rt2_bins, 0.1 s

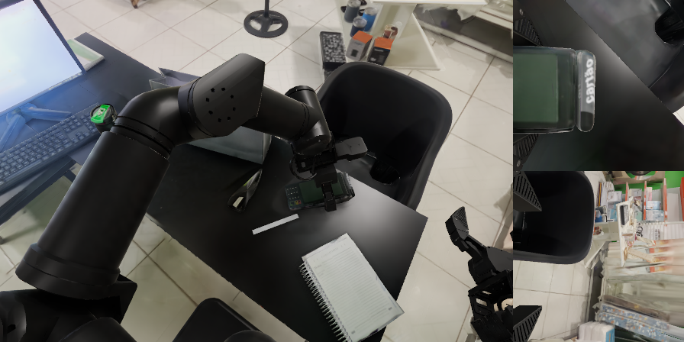R 608 -233 185, 94 20 -29, 20 -98 -1, 108. L 544 91 8, 13 -21 -97, -72 -69 5, 92. Camera 129 50 763, 42 29 -86, 58 -82 0

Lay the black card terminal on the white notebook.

0 128 128 128 128 128 128 0 128 128 126 128 128 128 45
